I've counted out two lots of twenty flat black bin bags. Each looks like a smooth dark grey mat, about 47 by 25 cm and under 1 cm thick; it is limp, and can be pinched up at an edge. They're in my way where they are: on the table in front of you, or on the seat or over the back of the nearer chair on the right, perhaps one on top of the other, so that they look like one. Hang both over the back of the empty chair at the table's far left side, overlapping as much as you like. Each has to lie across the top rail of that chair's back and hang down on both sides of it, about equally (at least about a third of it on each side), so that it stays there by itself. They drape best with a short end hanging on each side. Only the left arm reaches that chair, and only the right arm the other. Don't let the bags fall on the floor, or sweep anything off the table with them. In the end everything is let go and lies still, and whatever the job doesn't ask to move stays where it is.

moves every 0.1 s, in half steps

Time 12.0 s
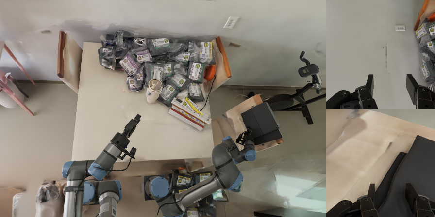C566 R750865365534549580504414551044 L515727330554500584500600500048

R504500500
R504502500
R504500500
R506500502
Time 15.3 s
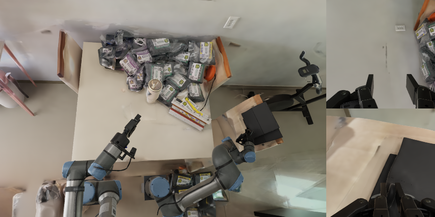C566 R747859364533543584517410539014 L515727330554500584500600500048

R455438488529510525486
R455438488529512523488
R459438488529512523489
R461436490529512523490
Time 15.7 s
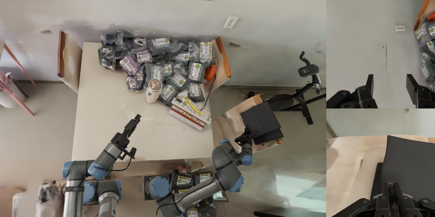C566 R739849362534532588534408520009 L515727330554500584500600500048

R460422492519508523491
R458408490509504524492
R461392490499500522492
R465388490497500520492
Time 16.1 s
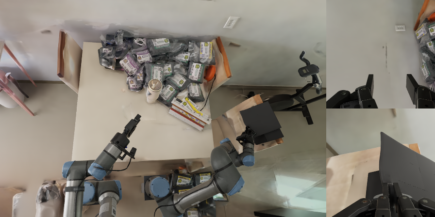C566 R732833360532533589548413514009 L515727330554500584500600500048

R470386491495500518492
R470386491495500520492
R472386493495500520492
R470384493495500520492
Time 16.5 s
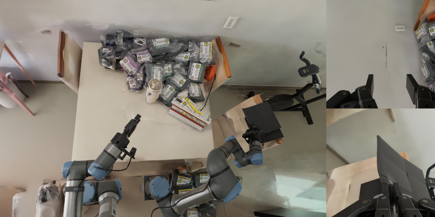C566 R727815359528539588558420517009 L515727330554500584500600500048

R480426497497500512492
R488466501
R498498502
hold
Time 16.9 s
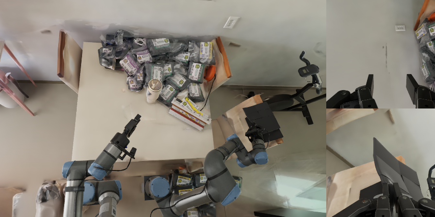C566 R725806358526542587562423518009 L515727330554500584500600500048

hold
hold
hold
hold
R500454502498502504492
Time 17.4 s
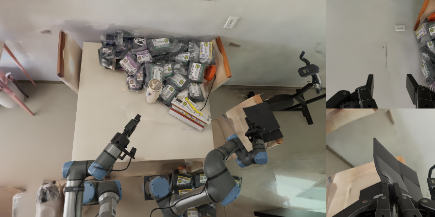C566 R725805358526542587562424518009 L515727330554500584500600500048

R502408502498504508492
R504370502498506510492
R504370500498506510492
R504370500498506510492
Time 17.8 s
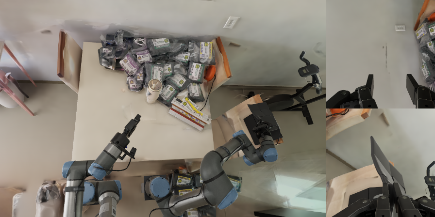C566 R726785358526545586568428517009 L515727330554500584500600500048

R504370500498506510492
R502370500498508510492
R500370500496508510492
R498370498498508510492
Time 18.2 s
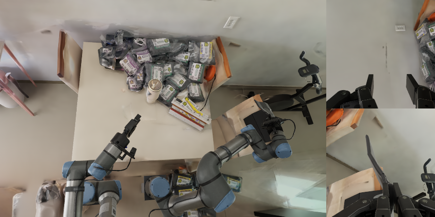C566 R726762359526548584573434515009 L515727330554500584500600500048

R496370498498506508492
R492372496498510508492
R490370496498512506492
R486370495500514506492
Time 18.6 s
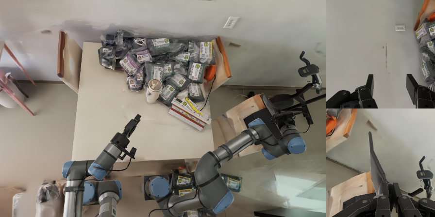C566 R725739358529551581578438511009 L515727330554500584500600500048

R484370493500512504492
R482372493500512506492
R482372493500512506492
R482374493500514506492
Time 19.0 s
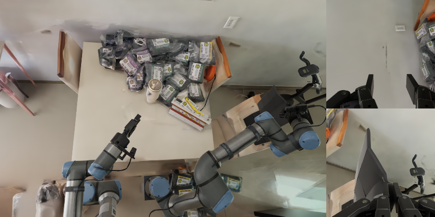C566 R722715357533552579581441505009 L515727330554500584500600500048

R484380493498514506492
R490424496500508504492
R496468498
hold
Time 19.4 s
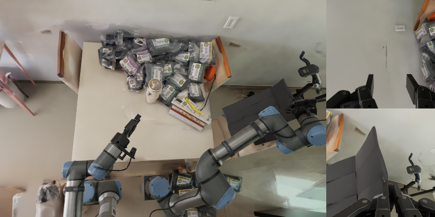C566 R720703357535553577582443501009 L515727330554500584500600500048

hold
hold
hold
hold
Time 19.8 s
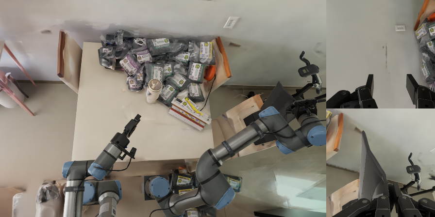C566 R720703357535553577582443501009 L515727330554500584500600500048

hold
hold
hold
hold
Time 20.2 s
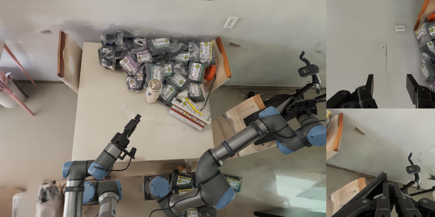C566 R720703357536553577582443501009 L515727330554500584500600500048

hold
hold
hold
R496502502
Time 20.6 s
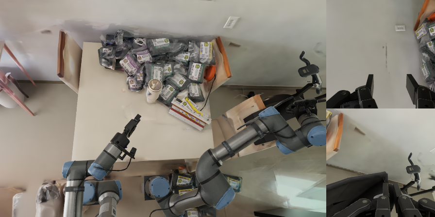C566 R720703357536552577582443501009 L515727330554500584500600500048

R480504505496496502492
R458508508492490504492
R432512509486482509492
R410514510484476511492
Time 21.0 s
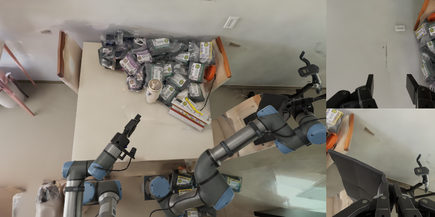C566 R712705358528558576584446510009 L515727330554500584500600500048

R390516509483472515492
R372516506483468517492
R356514499483466519492
R341512491483462519492
